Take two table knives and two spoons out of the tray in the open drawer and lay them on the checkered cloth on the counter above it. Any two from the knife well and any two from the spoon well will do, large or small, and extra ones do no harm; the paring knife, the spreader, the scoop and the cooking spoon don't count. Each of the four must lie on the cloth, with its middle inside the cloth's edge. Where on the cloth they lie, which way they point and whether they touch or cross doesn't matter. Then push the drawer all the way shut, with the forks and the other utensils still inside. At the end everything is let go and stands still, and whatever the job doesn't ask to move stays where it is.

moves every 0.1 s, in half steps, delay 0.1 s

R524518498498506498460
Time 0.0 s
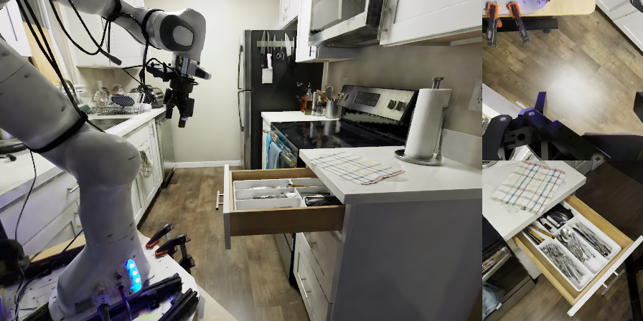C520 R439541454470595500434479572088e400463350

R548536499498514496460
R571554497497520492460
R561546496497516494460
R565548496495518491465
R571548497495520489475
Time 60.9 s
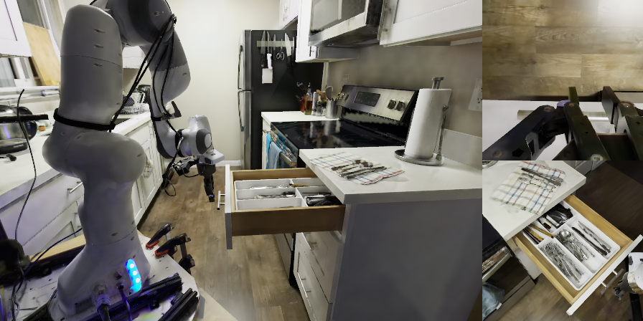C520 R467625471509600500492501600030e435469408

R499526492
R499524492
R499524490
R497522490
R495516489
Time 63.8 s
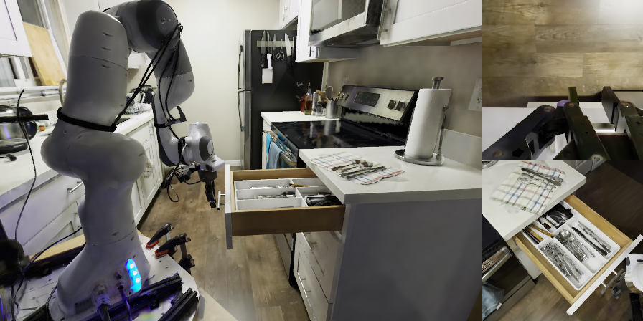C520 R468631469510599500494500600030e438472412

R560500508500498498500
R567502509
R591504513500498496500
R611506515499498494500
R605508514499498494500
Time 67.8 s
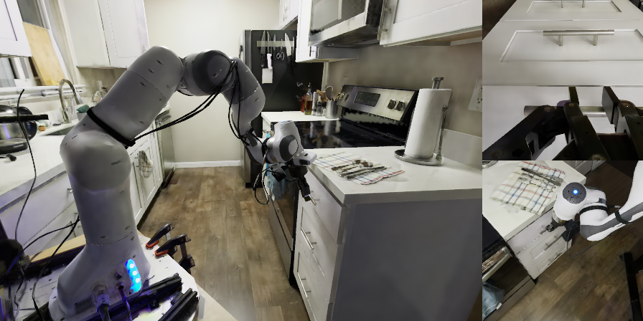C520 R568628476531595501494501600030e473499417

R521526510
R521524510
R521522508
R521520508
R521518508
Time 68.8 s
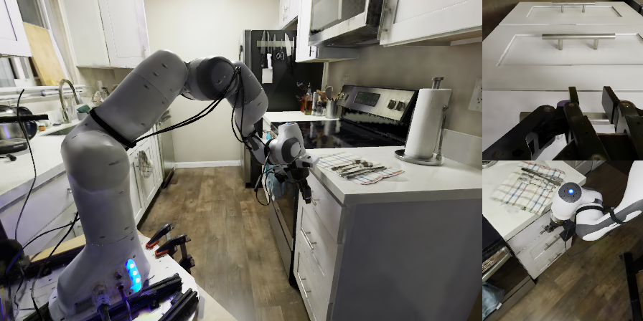C520 R569631476528596501493501600030e475503417

R515496508
R514494505
R514492503
R514492503
R488488501503500494530
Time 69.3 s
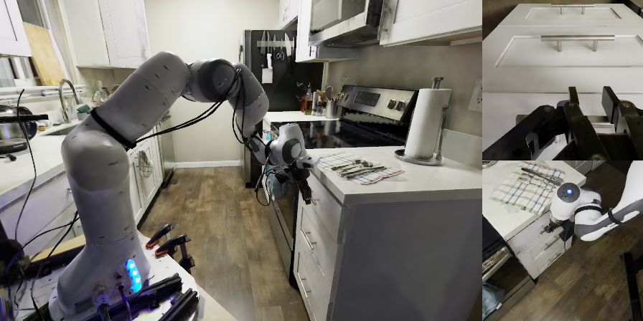C520 R569632477527596501493501600030e475503417

R460484500503500494530
R434476498502500496527
R409468487500502496518
R393460480498502498510
R392456475
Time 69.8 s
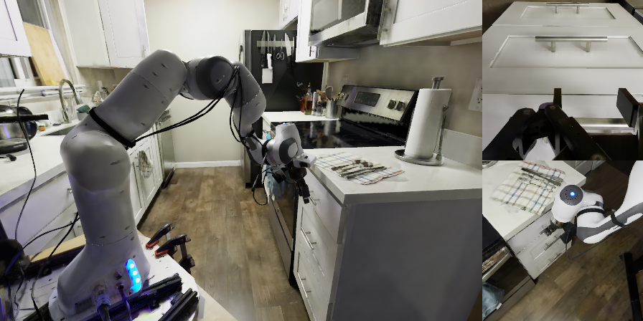C520 R565630479529596503491500600061e473500418

R398456472
R419466470
R413464467
R403460468
R414466472
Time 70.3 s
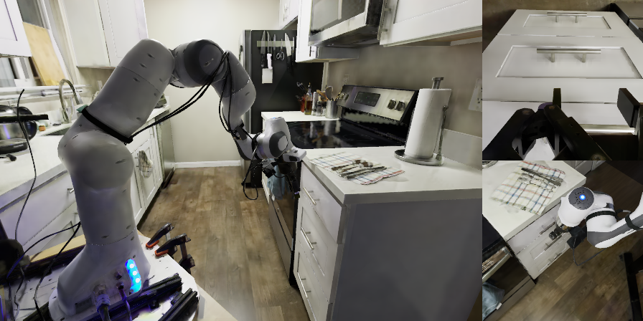C520 R555624478529596502491501600061e466492417

R428474473
R444484474
R456492474
R460496474
R462496478
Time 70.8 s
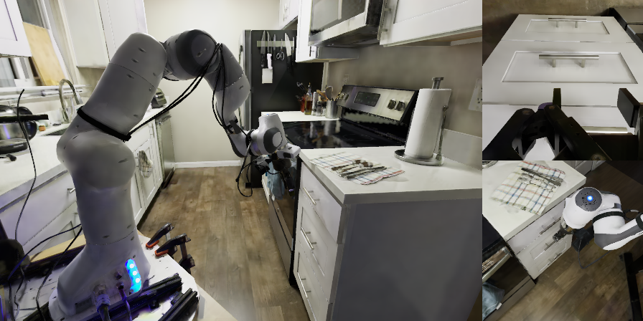C520 R551621478529596502491500600061e463488416

R462500478
R464506478
R472512479
R484514482
R495512489
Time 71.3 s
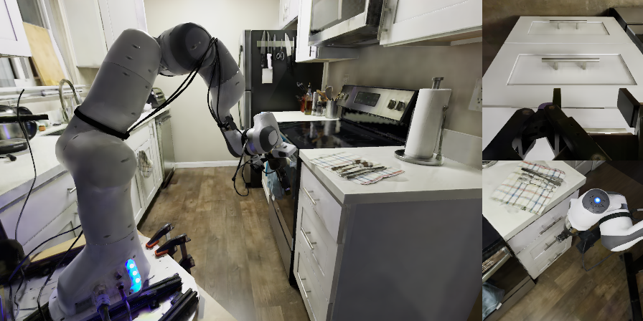C520 R546620476530596502493500600061e460485415

R502506496
R504502502
R506502505
R506502505
R506502505
R506502505
R506502505
R504502504
R504502504
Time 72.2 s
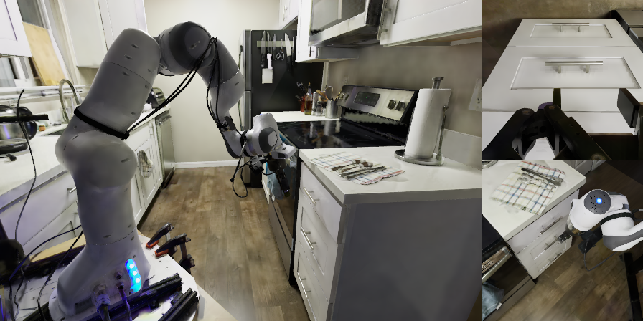C520 R545620475529596501493501600061e460485415

R504504502
R502504502
R502504502
R502504500
R500504500
hold
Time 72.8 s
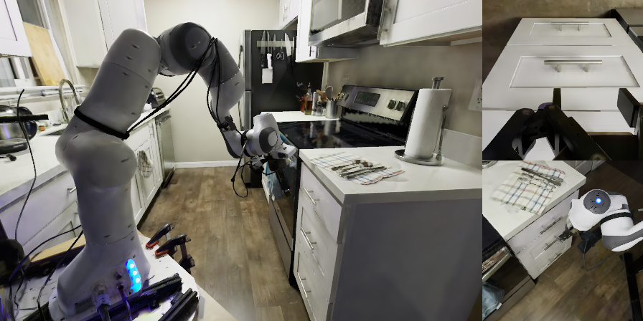C520 R546621475530596502493501600061e460485415

hold
hold
hold
hold
hold
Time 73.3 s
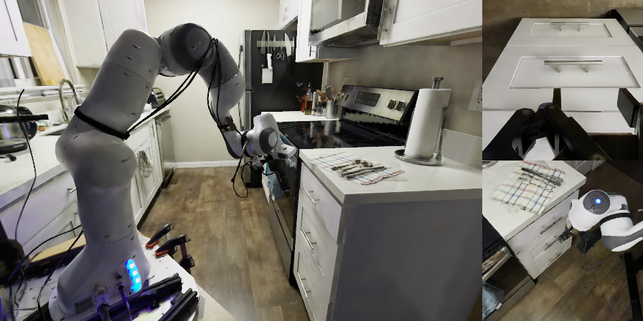C520 R546621475530596501493501600061e460486416

hold
hold
hold
hold
hold
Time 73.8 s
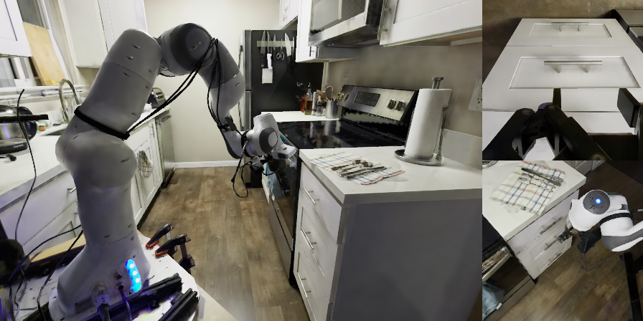C520 R546621475529596502493501600061e460486415

hold
hold
hold
hold
hold
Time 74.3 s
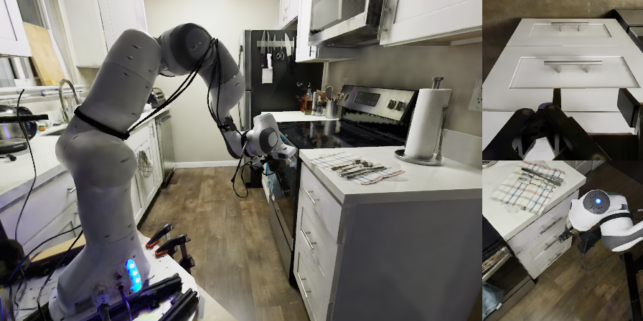C520 R546621475529596502493501600061e460486415

done
